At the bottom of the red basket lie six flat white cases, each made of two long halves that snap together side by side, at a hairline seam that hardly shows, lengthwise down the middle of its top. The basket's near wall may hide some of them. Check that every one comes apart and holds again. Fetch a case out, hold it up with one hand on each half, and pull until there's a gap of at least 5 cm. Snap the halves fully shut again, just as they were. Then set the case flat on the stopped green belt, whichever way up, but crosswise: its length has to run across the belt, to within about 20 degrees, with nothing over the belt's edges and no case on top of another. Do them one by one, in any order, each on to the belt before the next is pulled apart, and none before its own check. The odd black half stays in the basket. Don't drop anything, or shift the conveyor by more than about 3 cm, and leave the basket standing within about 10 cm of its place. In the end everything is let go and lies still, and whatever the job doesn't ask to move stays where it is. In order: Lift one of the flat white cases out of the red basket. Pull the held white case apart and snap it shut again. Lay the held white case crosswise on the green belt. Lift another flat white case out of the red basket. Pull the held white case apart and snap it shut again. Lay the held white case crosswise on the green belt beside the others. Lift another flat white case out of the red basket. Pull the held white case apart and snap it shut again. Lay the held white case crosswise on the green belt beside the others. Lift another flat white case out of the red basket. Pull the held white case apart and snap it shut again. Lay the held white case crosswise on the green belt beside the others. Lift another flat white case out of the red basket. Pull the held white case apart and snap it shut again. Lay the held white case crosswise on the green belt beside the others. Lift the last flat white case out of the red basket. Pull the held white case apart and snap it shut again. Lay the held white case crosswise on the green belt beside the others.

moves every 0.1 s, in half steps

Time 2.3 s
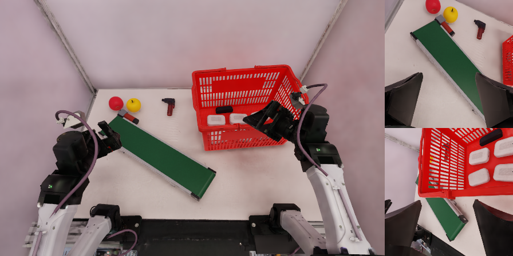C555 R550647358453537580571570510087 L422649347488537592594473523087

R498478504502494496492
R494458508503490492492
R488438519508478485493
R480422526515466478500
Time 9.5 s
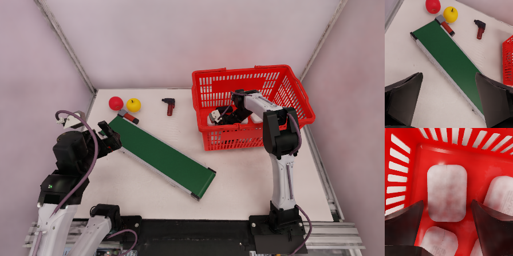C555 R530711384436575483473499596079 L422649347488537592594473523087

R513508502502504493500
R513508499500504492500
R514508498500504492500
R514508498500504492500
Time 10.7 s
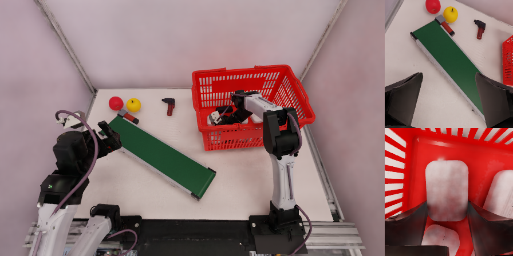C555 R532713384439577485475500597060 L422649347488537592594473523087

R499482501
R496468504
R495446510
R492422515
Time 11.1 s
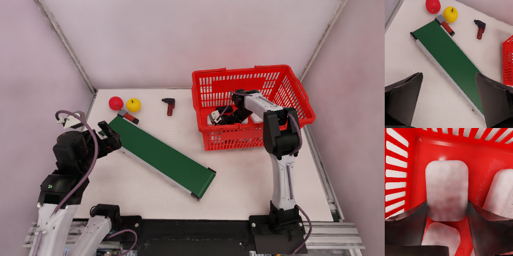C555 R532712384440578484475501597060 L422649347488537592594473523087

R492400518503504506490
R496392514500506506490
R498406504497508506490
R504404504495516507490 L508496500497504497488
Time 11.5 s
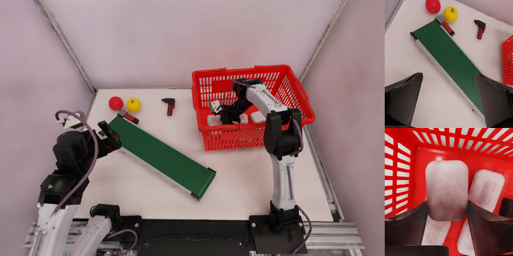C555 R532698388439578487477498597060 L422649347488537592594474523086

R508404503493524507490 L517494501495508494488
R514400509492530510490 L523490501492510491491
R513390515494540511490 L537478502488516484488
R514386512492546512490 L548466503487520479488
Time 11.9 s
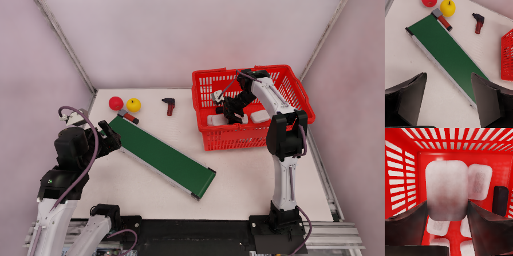C555 R533688389438578492488500599060 L424650348491542590594473522073

R507406507491538514490 L544468501488520481491
R498404504491542514490 L552472498486522478487
R497404503491546517490 L557476494481524476488
R492400497489552518490 L565468495479528473480
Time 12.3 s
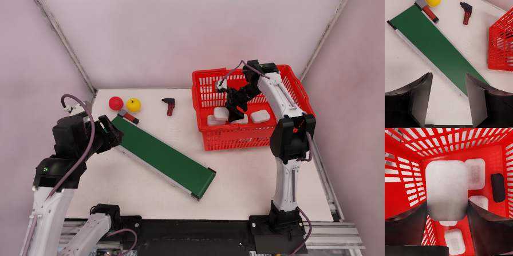C555 R535675388436577502511506599060 L431646349506550586592465514051

R489390497492556518490 L570464497478530469488
R483390496493558519490 L573466494475532469492
R479396495495558518490 L573468488475532469500
R472408490493558517490 L576466486475534469500
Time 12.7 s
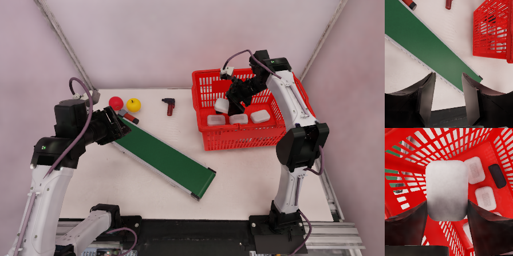C555 R535660385435574517537511592060 L441643351524559577589455507042

R466420483491558517490 L574466484475534469500
R457430477489558518490 L575460481476534468500
R454432476489558518490 L576460483475534466500
R454434476492560518490 L577462481473534467500
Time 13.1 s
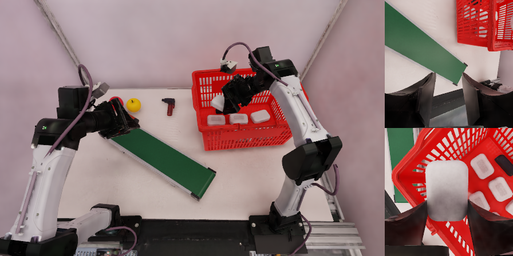C555 R529649377438573528559519578060 L450639352542564565583444502042

R450432475492560518490 L576460480472536469500
R449438470493560519490 L575458478472536469500
R445440469493560519490 L573456477472536469500
R460458488498546515490 L557468473480526475500
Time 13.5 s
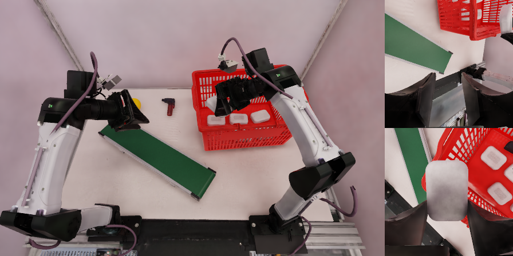C555 R522641367443573539575527560060 L459634353558565549575434498042

R458460489499546517490 L555468472480526475500
R455464489498548518490 L557466473479526476500
R459470494499542517490 L551464479483524478500
R450462483500542518490 L555466483480526478500
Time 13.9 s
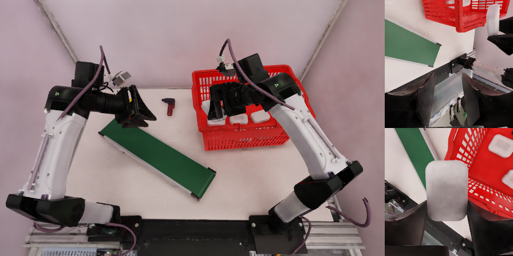C555 R517638359448573544584533544060 L466631353568563538569427497042

R449460479502546520490 L555466477477526478500
R455466486503542519490 L549464477480524478500
R447468477503542521490 L554462476479526476500
R450468480503546521490 L554466473477526478500
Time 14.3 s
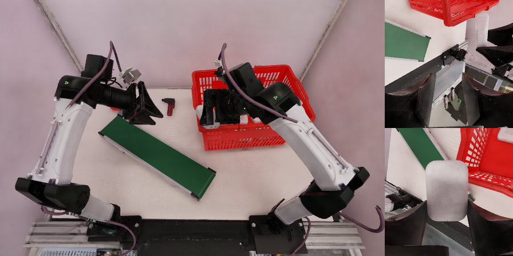C555 R511635351452572550588538529060 L472629353576560526563422497042

R453470486503544521490 L552464474480526478500
R450472486503540521490 L555468475480524478500
R461476495503538519490 L552472474480522481500
R466478498503536516490 L549470474483520481500
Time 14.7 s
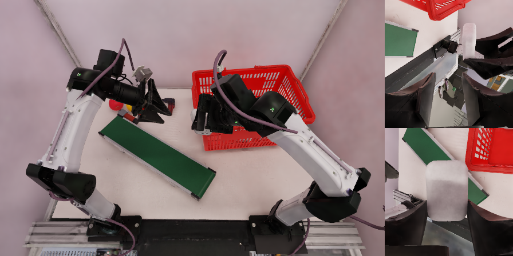C555 R505633344456570556589543515060 L480627353582556513557418498042

R469480498505530514490 L544470477485518484500
R476482503504526513490 L537476478487514485500
R480480510506522513490 L531480480489512488500
R481480512507520510490 L528482480492510488500
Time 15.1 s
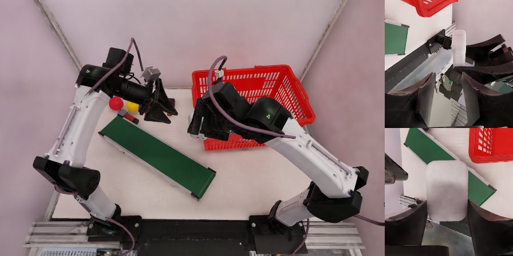C555 R502633341459570558589546506060 L484626352584554506554416500042

R481480512507516510490 L526484484493508490500
R478480509508514509490 L526484487496508490500
R478478509508514509490 L527486489496508490500
R479478513508512509490 L522488491496508490500
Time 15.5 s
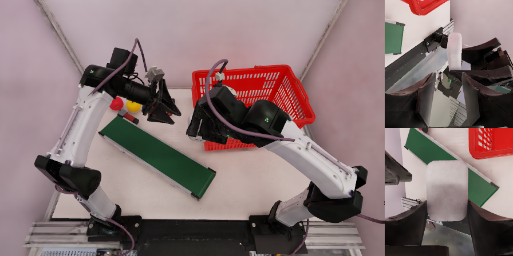C555 R502633339461570560588547502060 L487626351585553505553415500042

R482478516508510509490 L517490492496506490500
R483478523510508508490 L513490494498506491500
R483476523510506508490 L509492492498506491500
R483476523510504508490 L508492490497506494500
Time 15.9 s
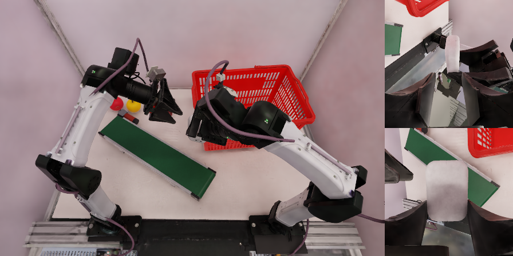C555 R502633338462570560588547500060 L488625351585552504552415500042

R482478522510504508490 L509492489496506493500
R483480520510504508490 L508492490497506494500
R482490519507502505490 L506494492499504496500
R485496513 L503498497
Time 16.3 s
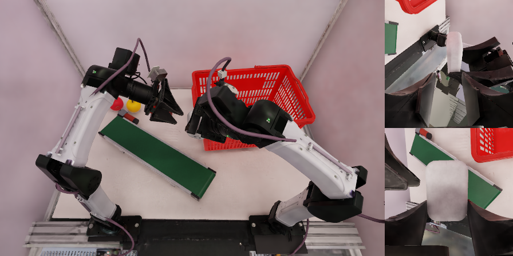C555 R501631340462567563587549500060 L489624350587550502550413500042

R487500509
R494500503
hold
hold
